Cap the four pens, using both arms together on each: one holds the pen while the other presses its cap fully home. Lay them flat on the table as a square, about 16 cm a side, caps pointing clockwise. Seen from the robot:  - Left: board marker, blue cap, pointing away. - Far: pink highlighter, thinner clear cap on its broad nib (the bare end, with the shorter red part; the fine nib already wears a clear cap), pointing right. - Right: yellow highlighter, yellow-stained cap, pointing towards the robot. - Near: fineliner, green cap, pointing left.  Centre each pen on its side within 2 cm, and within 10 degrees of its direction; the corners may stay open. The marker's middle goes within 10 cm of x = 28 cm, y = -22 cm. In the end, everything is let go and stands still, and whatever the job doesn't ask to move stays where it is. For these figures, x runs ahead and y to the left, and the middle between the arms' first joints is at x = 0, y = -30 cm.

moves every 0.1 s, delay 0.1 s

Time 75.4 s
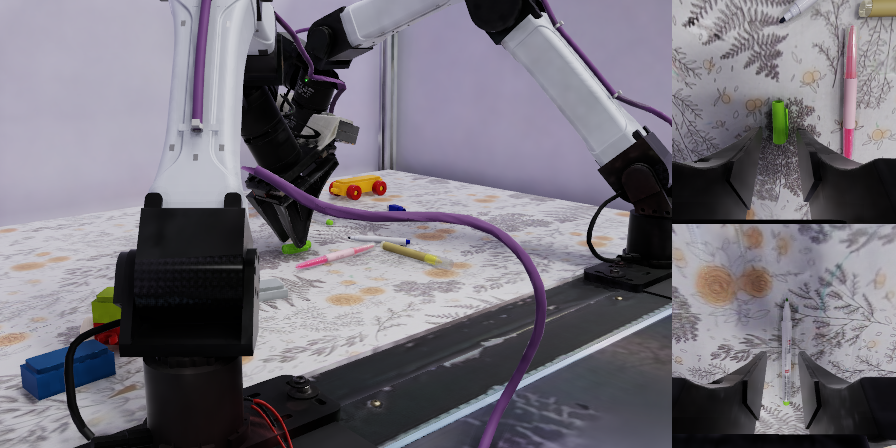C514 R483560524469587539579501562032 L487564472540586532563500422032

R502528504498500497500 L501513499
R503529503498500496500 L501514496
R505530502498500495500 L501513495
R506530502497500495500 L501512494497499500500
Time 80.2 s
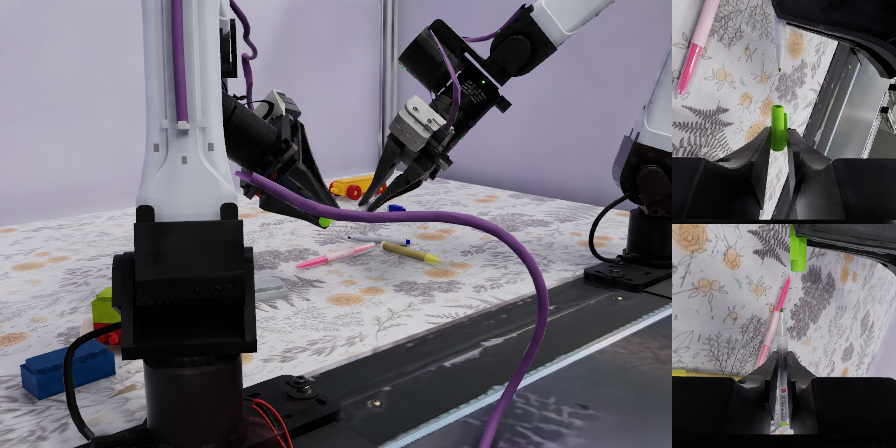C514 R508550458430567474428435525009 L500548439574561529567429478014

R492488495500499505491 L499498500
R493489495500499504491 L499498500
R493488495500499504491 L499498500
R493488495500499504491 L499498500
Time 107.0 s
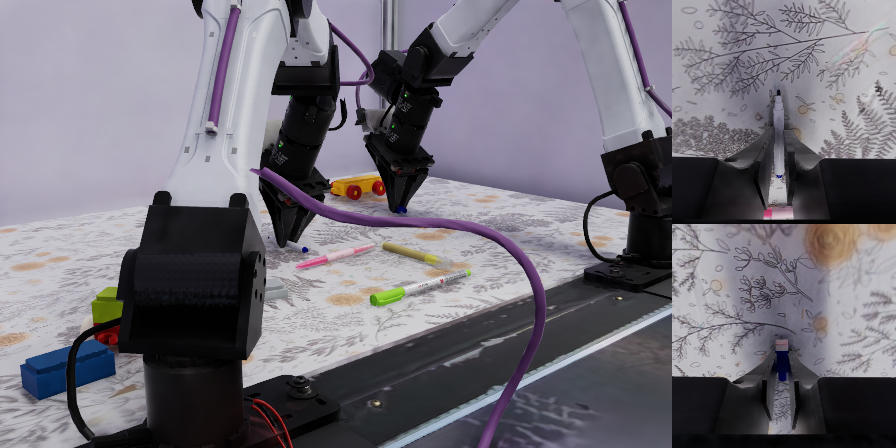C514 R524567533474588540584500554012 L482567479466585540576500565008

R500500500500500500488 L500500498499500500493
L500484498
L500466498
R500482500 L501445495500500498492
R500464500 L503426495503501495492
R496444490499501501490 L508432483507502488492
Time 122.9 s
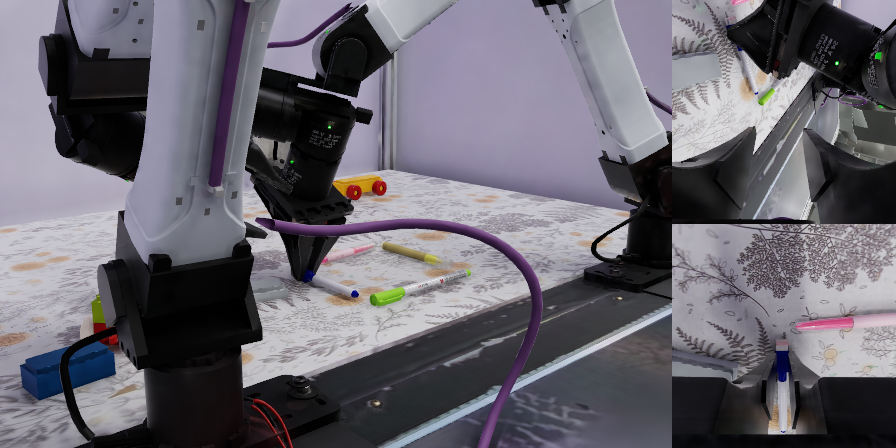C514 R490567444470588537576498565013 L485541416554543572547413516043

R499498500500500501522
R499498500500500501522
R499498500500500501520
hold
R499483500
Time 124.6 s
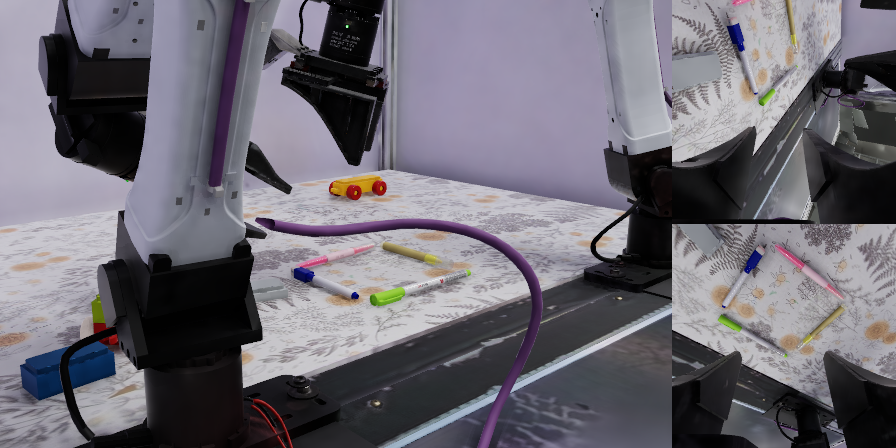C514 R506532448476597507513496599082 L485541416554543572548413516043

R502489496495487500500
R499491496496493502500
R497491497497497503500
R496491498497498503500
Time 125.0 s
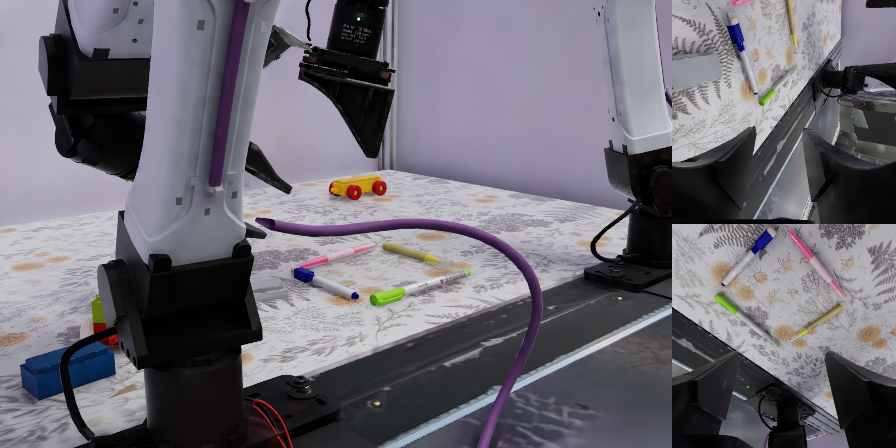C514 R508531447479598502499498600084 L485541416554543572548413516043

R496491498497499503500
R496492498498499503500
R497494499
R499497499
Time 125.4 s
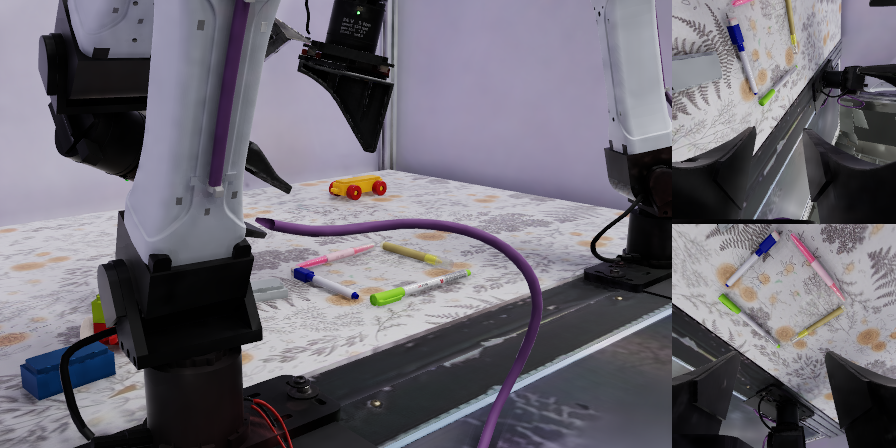C514 R508529447477597500498500600084 L485541416554543572548413516043

hold
hold
hold
hold
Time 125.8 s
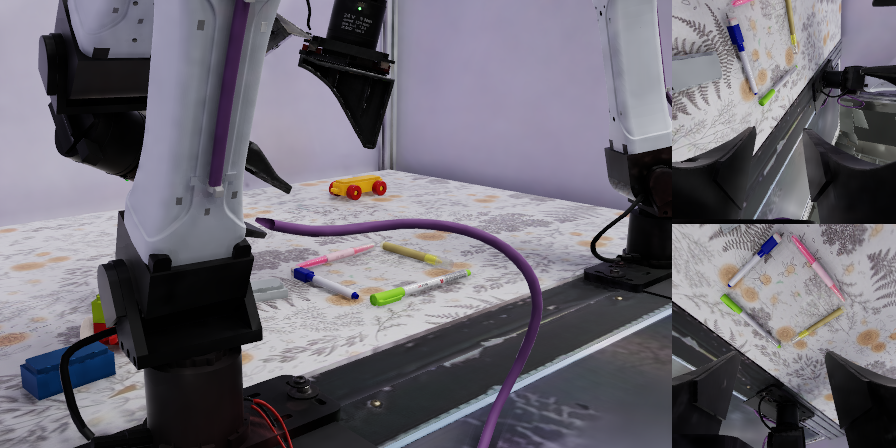C514 R508529447476597499498500600084 L485541416554543572548413516043

hold
hold
hold
hold
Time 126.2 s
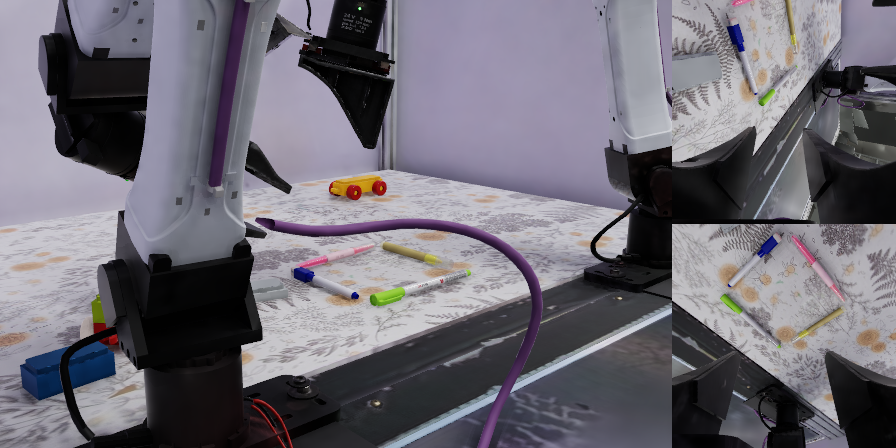C514 R508529447476597499498500600084 L485541416554543572548413516043

hold
hold
hold
hold
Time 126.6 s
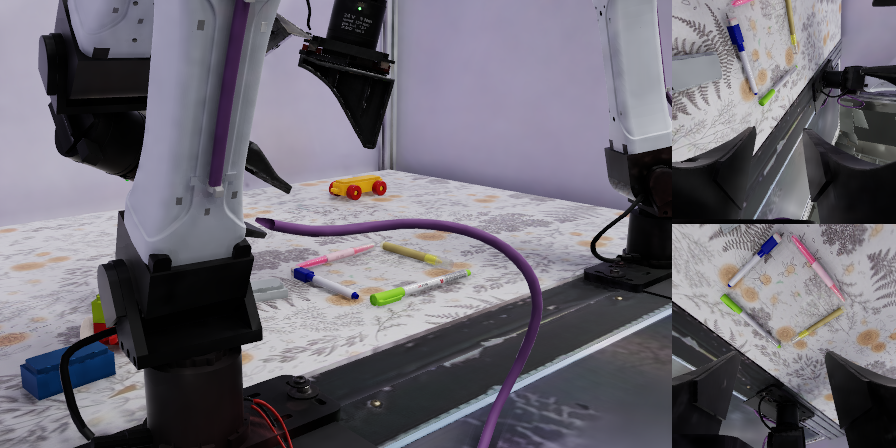C514 R508529447476597499498500600084 L485541416554543572548413516043

hold
hold
hold
hold
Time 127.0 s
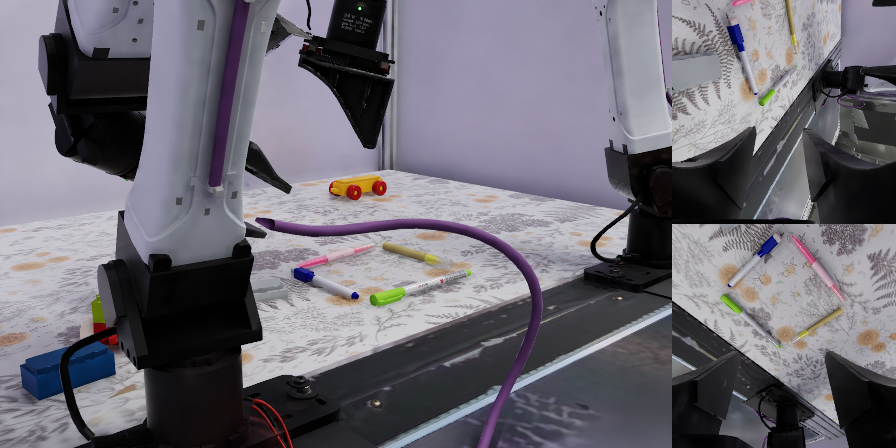C514 R508529447476597499498500600084 L485541416554543572548413516043

done
